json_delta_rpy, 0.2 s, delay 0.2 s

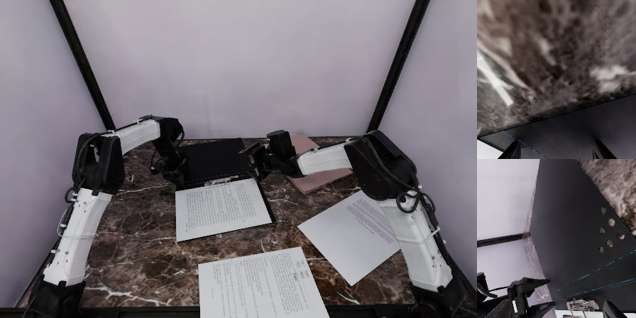R 499 -10 72, 57 69 -46, -30 -35 -89, 77. L 473 223 16, -2 -26 -97, 98 -18 3, 59. Camera -185 2 657, 77 1 -64, 0 -100 -2

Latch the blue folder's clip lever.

{"right": {"position": {"x": -0.2, "y": 0.5, "z": -1.2}, "grip": 0.81}}
